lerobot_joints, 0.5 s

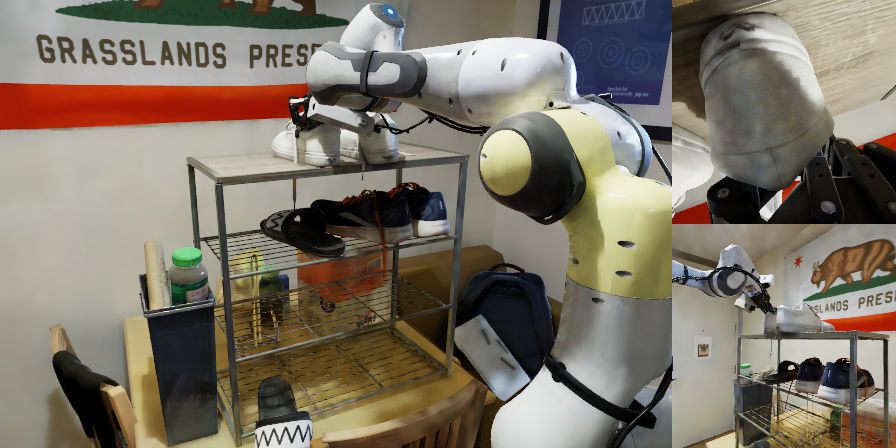R joints -15 4 21 -88 8 141 11, 738 91 694, 74 19 -65, 3 95 32, 10. Camera -314 474 818, 88 -39 -29, -41 -91 0
{"j1.pos": -15.0, "j2.pos": 3.8, "j3.pos": 21.5, "j4.pos": -88.0, "j5.pos": 8.2, "j6.pos": 140.5, "j7.pos": 10.6, "grip.pos": 11}

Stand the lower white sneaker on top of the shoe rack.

{"j1.pos": -15.3, "j2.pos": 3.6, "j3.pos": 21.7, "j4.pos": -88.1, "j5.pos": 8.2, "j6.pos": 140.5, "j7.pos": 10.7, "grip.pos": 33}
